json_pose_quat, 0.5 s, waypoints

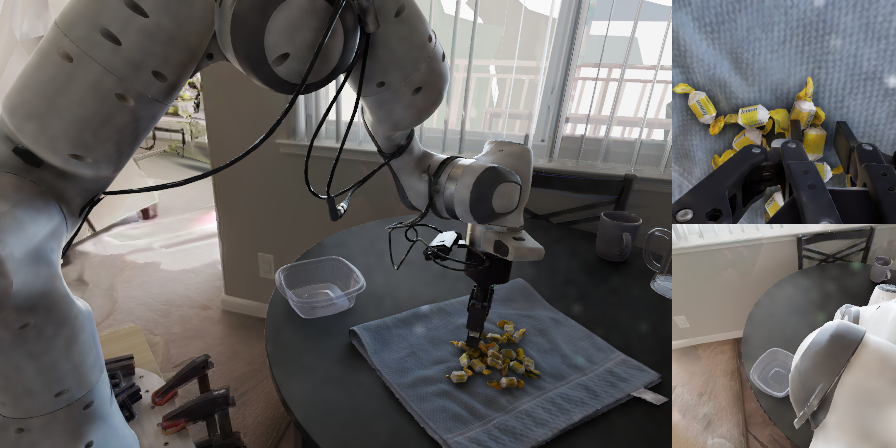R 618 -114 27, -18 -11 -98, 84 50 -21, 30. Camera 48 -503 531, 52 75 -41, 83 -56 2
{"arm": {"position": [0.618, -0.114, 0.027], "rotation": [0.054, -0.489, -0.866, 0.092], "gripper": 0.030}}

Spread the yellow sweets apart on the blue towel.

{"arm": {"position": [0.618, -0.113, 0.025], "rotation": [0.055, -0.489, -0.865, 0.094], "gripper": 0.000}}
